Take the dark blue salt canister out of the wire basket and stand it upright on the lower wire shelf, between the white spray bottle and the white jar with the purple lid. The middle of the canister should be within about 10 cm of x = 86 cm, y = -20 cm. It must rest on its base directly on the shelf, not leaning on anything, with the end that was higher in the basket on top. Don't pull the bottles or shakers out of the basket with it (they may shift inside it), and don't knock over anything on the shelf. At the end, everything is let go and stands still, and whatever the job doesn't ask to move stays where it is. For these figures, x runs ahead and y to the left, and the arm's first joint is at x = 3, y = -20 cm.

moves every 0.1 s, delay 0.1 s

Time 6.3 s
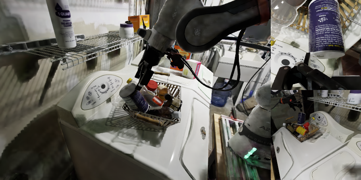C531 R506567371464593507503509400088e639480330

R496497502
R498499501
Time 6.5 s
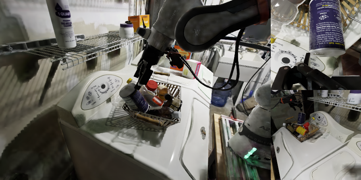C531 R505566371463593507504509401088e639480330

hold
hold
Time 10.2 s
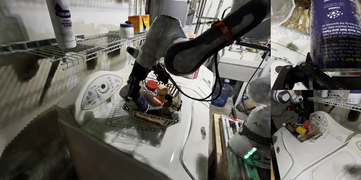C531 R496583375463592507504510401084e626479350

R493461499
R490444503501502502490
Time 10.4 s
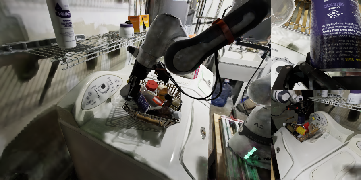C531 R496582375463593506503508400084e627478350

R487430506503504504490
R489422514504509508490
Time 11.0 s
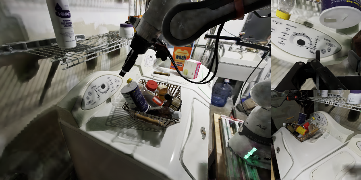C531 R491555383453587515488510401051e632479337

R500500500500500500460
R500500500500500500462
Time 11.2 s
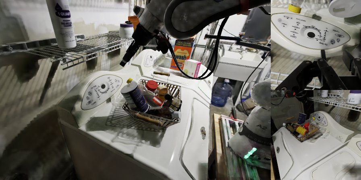C531 R491548387450584521479511403032e633480333

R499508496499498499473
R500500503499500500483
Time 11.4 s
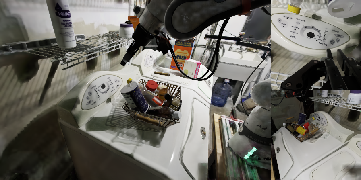C531 R491549386450584520480511403011e633480332

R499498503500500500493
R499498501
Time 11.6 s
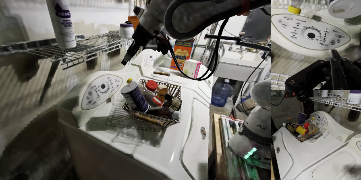C531 R491549387450584520480511403000e633480332

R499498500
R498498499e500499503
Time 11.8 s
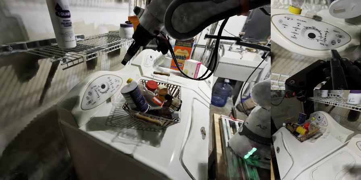C531 R492549387451584520479511403000e633480332

R498498499e500499503
R508503493497497498540
R517509487495496496540
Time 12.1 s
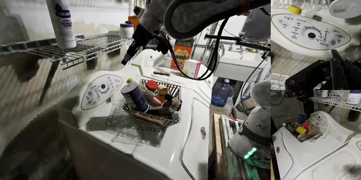C531 R491549387450584520479511403001e633480332

R528516479492494493540
R536522474491493491540
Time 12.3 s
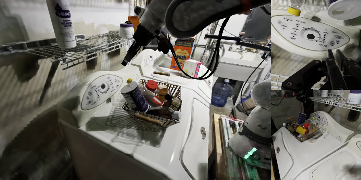C531 R493550386451586518481510402018e634480332

R531518479493494492540
R528519481494495493540
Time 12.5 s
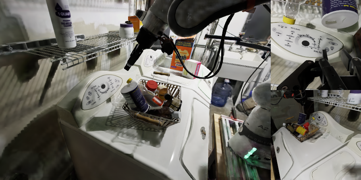C531 R497553382454588512484505401037e636480333

R525520484495495494540
R524521485495495494536
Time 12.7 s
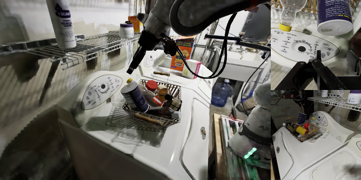C531 R499555380457590509486503401057e637479333

R522518487496496495526
R517517490497497496516
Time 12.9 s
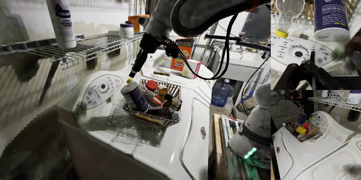C531 R502558379459591506488501401077e638479333

R512515492498498498507
R510514493499498498500
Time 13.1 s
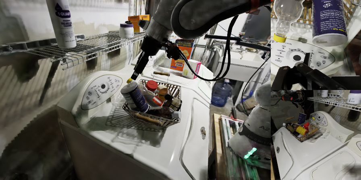C531 R503560378460592505489500401089e638479333

R507514494
R505513494
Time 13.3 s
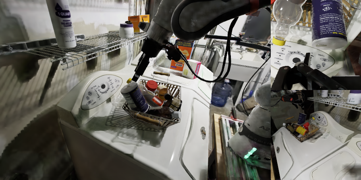C531 R504562377461592504489500401088e638479333

R503514494
R502514495499498500500
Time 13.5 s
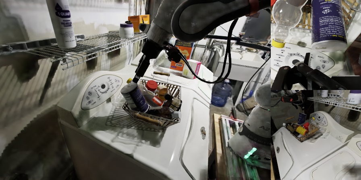C531 R505563377462592504489500401088e638479333

R501512496
R500509497
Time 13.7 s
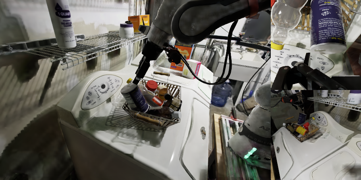C531 R505565376463593504489500401088e638479333

R500506498
R500505498
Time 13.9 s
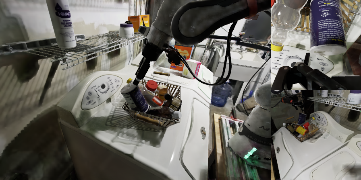C531 R505565376463593503489499401088e638479333

R500504498
R500504498
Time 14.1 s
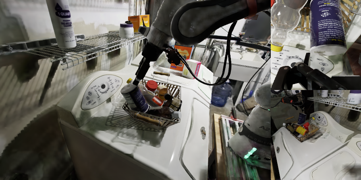C531 R505566376463593503489499401088e638479333

R500504497
R500503497
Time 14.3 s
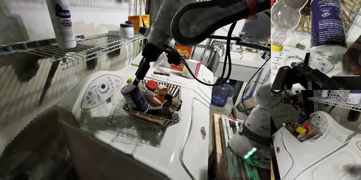C531 R505566377462593503490499401088e637479333

R500502497
hold
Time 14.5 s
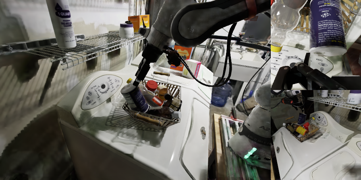C531 R505567376462592503490499400088e638479334

hold
hold
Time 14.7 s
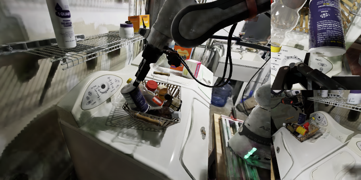C531 R505567376462592503491499400088e638479334

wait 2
R496508504
R492517507
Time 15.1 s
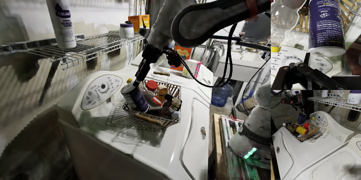C531 R505567376462592503491499400088e638479334

R488527508
R486531509
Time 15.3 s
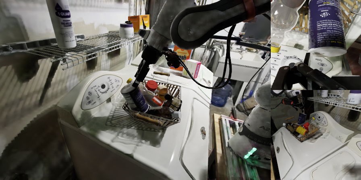C531 R504569376461592503491499400088e636479335

R488526508
R488521506
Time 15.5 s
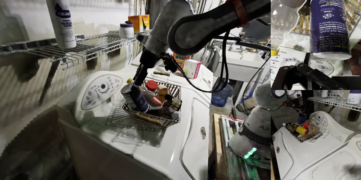C531 R503573377461592503492499400088e634478339

R489517505
R490515504
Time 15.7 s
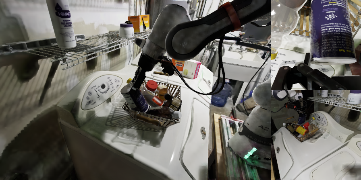C531 R501577378461592502492499400088e632478343

R491512503
R492510503
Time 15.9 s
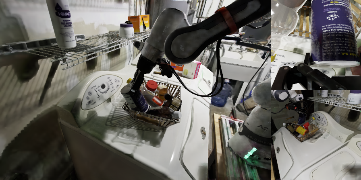C531 R500579378461592502492499400088e630478346

R493508503
R493508503
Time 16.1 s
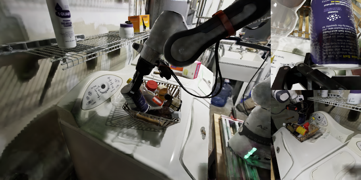C531 R500581378462592502492499400088e629478348

R493507503
R493507503
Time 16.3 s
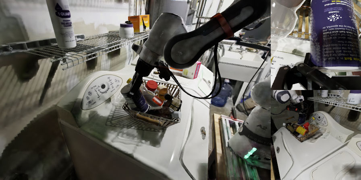C531 R499582378462592502492499400088e628478350

R494504503
R495501503
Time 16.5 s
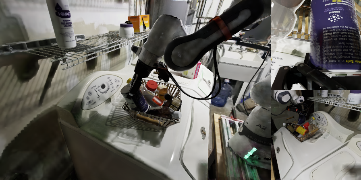C531 R498584378462592502492500400088e628478353

R496498503
R497497503
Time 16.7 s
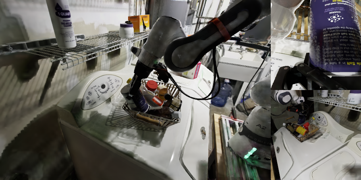C531 R498585378462592502492499400088e627478355

R497496503
R497496503
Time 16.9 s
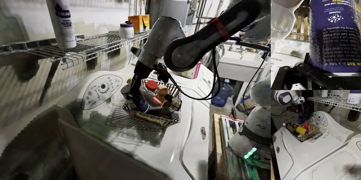C531 R498585378462592502492499400088e627478355

R498496503
R499498502
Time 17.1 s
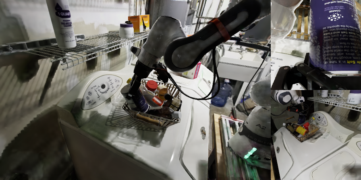C531 R498584378461592502491499400088e627478355

R500499502
hold
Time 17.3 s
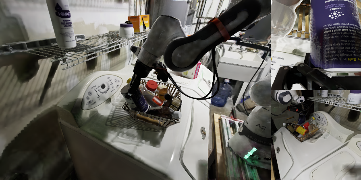C531 R497584379461592503491499400088e627478355

hold
hold
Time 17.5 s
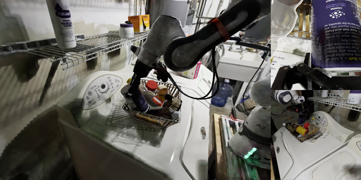C531 R497584379461592503490499400088e627478355

hold
R501501499500500500460
R502502499500500500460
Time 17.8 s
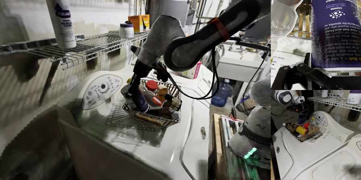C531 R497584379461592503490499400087e627478355

R502502499500500500460
R502502499500500500460
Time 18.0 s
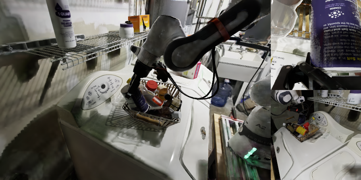C531 R497584379461592503490499400084e627478355

R501501499500500500460
R501501499500500500460
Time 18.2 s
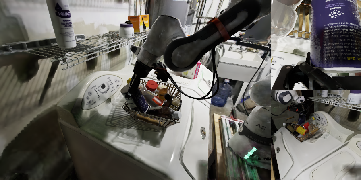C531 R497584379461592503490499400084e627478355

R500492500
R498484500
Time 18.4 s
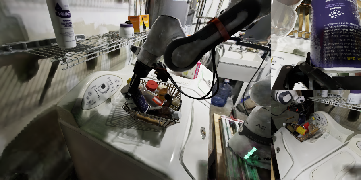C531 R497584379461592503490499400084e627478355

R496469501
R493454502502500501490
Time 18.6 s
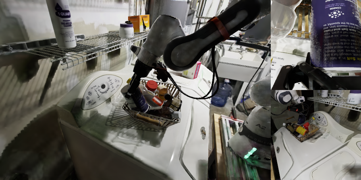C531 R497583378462592502490497401084e627478355

R489434506504503504490
R487420509506505506490
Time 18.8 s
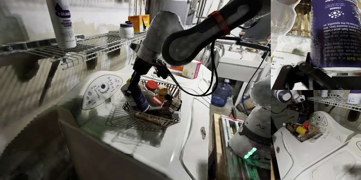C531 R497579379462592501489496401084e628478352

R489411514508509510490
R493430511507507508490
